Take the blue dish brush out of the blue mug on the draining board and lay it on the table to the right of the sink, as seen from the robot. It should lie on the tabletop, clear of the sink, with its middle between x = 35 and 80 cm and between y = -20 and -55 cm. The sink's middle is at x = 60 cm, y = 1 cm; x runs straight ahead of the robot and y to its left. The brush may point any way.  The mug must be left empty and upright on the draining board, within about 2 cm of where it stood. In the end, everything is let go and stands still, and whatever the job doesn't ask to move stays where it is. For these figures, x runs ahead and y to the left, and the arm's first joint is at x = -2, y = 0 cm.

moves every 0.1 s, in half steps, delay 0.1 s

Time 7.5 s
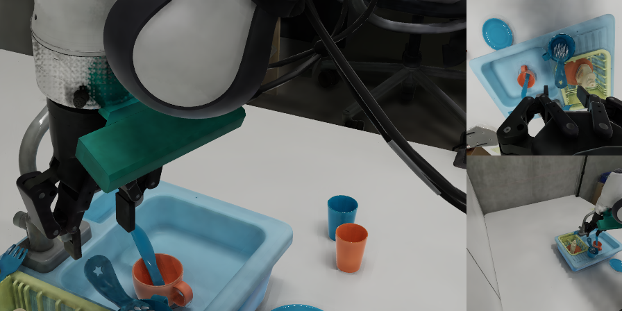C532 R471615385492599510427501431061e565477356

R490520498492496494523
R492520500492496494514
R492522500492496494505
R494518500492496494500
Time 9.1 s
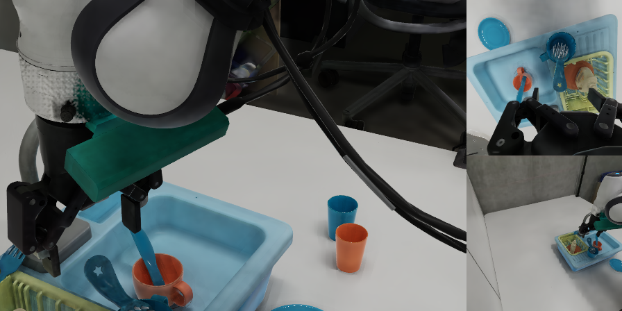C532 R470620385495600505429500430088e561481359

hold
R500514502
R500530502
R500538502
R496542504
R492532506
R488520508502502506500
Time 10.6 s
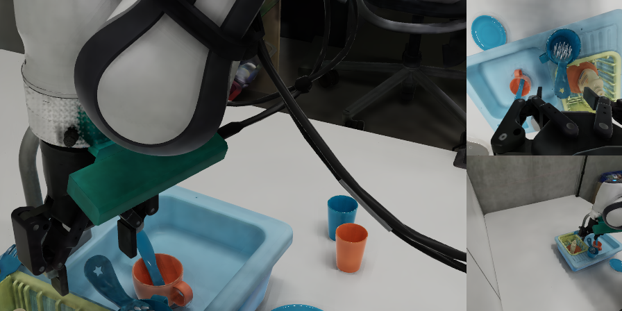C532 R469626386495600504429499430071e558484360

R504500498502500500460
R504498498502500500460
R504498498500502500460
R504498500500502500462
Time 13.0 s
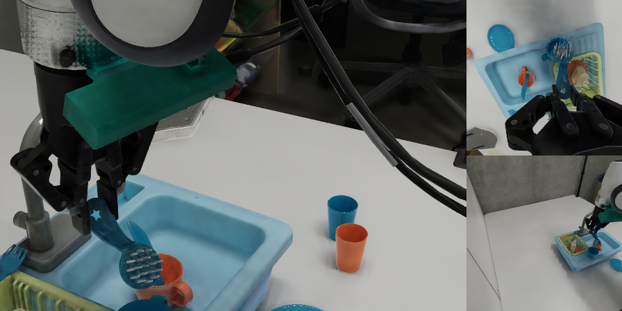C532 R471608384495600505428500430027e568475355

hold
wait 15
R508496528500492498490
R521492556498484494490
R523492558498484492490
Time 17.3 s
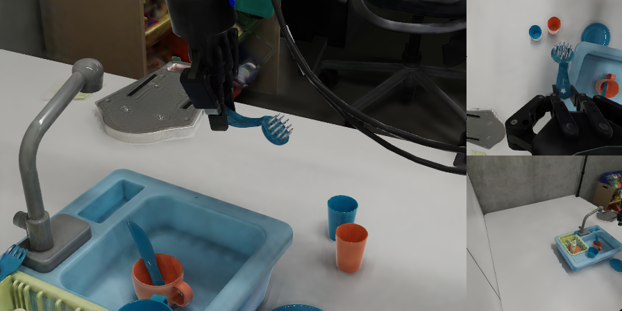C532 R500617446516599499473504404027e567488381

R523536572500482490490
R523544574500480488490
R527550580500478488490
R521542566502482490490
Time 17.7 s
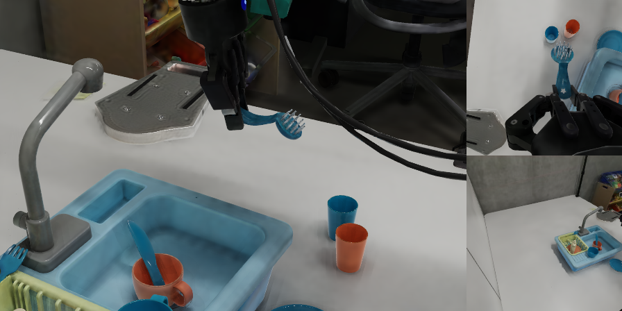C532 R505623455520598499481503402027e566494386

R521550566502482490490
R521556566502480488490
R521564570500478488490
R515552558500482490490
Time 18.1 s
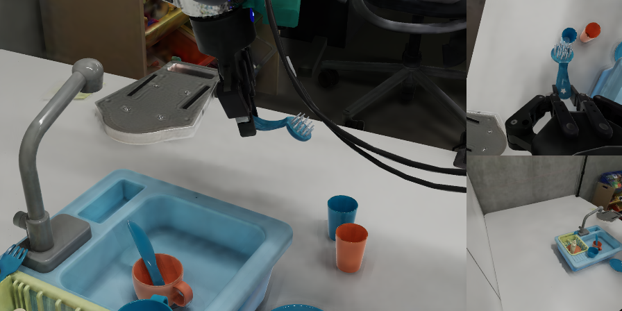C532 R509630463524597500489503401027e564502391

R515562554500482490490
R515568554502480488490
R515578554502478488490
R511564546502482490490
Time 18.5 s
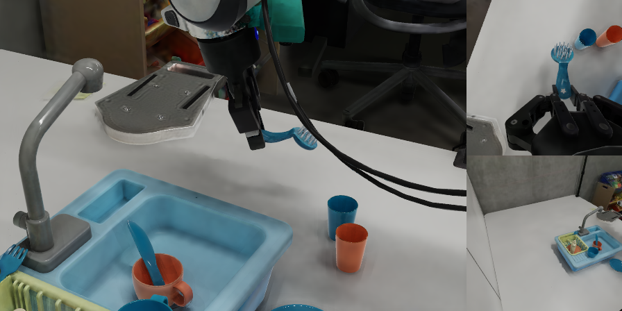C532 R512639469527596501497502400027e562511395

R507570540500480488490
R506576538500476488490
R504566534502478488490
R502568530502478488490
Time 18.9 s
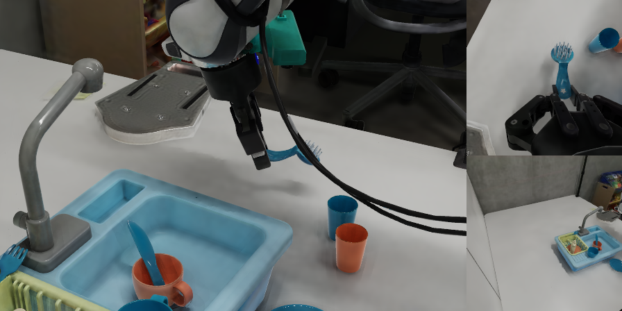C532 R513650473531595502507500400027e560521398

R500566526502478488490
R498552524502482490490
R496540520504488492490
R496522518506492494490
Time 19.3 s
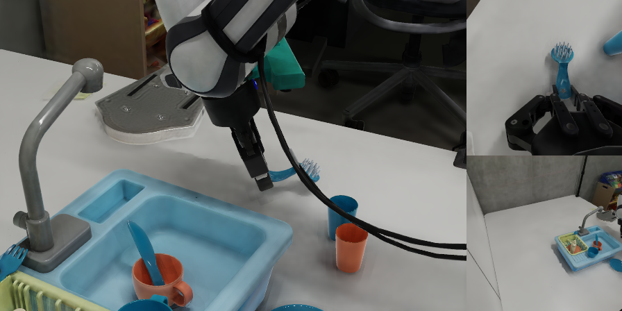C532 R514660474533594503515498401027e559530399

R498510516506494494490
R498500516506496494490
R498498514504496494490
R500496512504496494526
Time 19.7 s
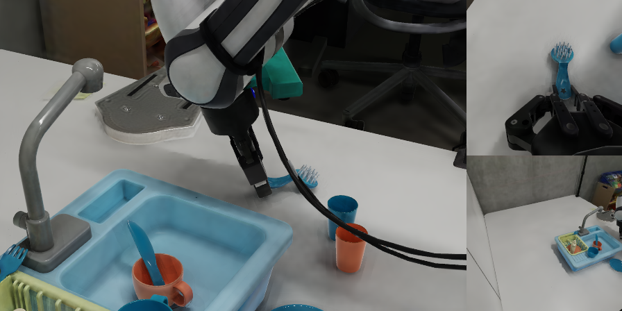C532 R514662475534594504516498401027e559533399

R500498510504496496526
R500494510504496496526
R500488508504496496519
R502458506504496496510
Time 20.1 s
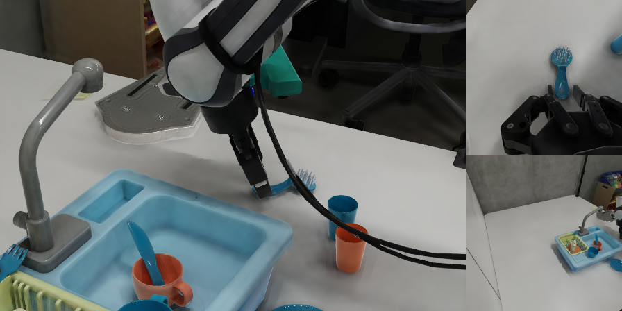C532 R514662476534594504516498401047e558533399

R506428504504496496500
R510388500504496496535
R518356494502498496535
R522380488500498496533
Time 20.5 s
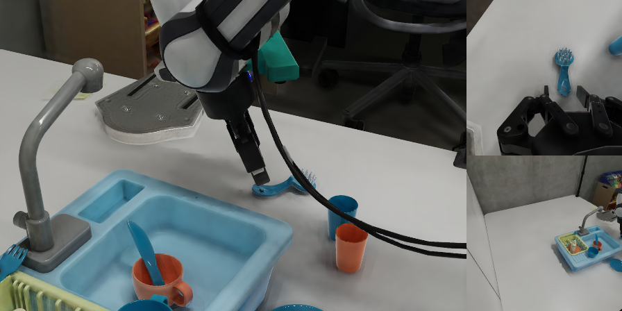C532 R512655478534594506517500401060e559529399

R522416482500498496524
R522460478498498496515
R520488478498498496506
R518498480
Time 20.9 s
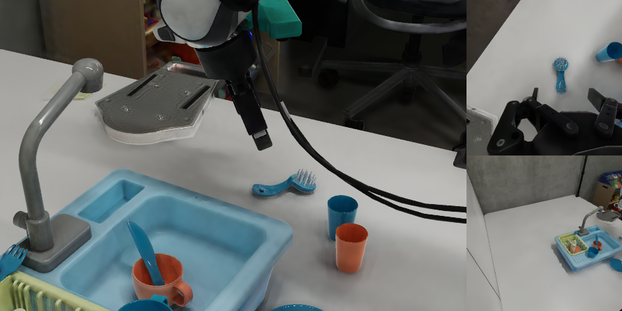C532 R513642478535594506517500401088e560520397

R514496486
R508492490
R504488496
R500490500
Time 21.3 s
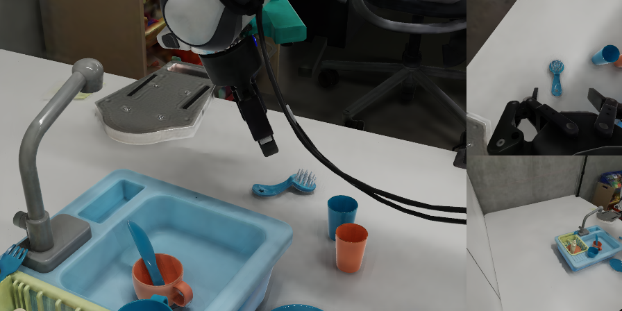C532 R515643476536593505517499401088e560519397

R498494502
R498500504
R498504504
R498506504
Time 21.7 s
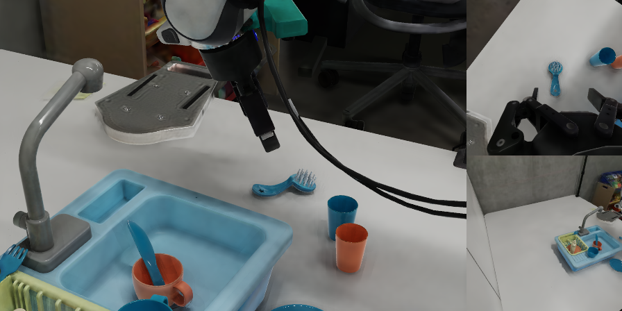C532 R515641476536593505518499402088e561517396

R496506504
R496506504
R496504504
R498504504
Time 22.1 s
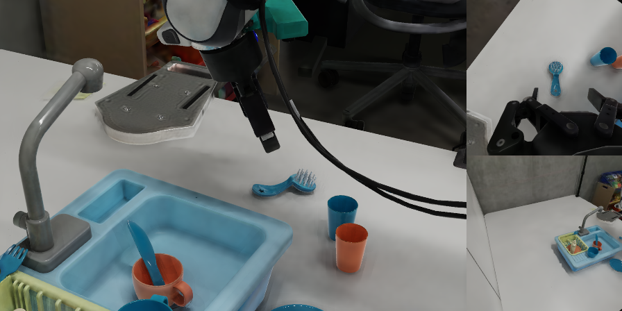C532 R515641476536593506518499402088e561517396

R498504502
R498504502
R498504502
R498504502
R498504502
R498504502
R498502502
hold
R498500504
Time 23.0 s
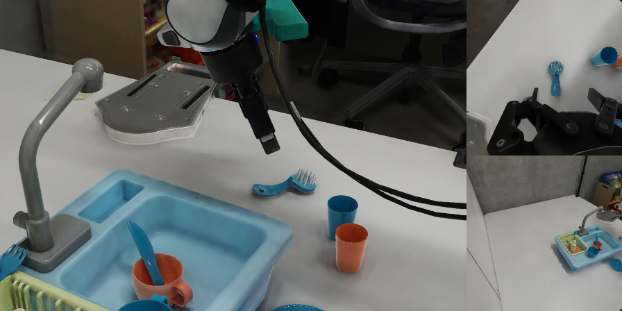C532 R515642476536593506518499402088e560517396

R498500504
R498500502
hold
hold
hold
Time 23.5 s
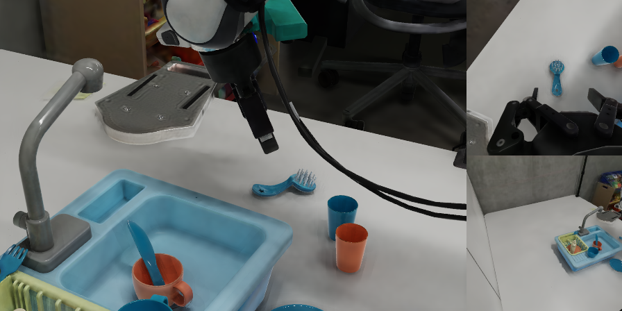C532 R515642476536593506518500402088e560517397

done
